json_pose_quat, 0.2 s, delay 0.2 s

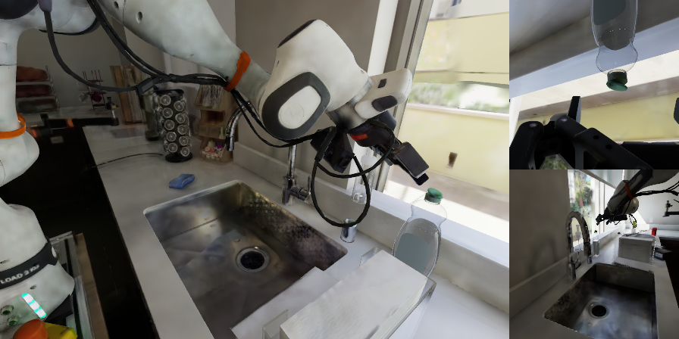R 662 -460 278, 58 -42 -70, 58 81 0, 89. Camera 153 -600 475, 57 71 -41, 78 -63 0
{"arm": {"position": [0.662, -0.460, 0.278], "rotation": [0.366, 0.282, 0.879, -0.120], "gripper": 0.089}}

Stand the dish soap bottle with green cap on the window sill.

{"arm": {"position": [0.671, -0.465, 0.283], "rotation": [0.371, 0.277, 0.878, -0.120]}}
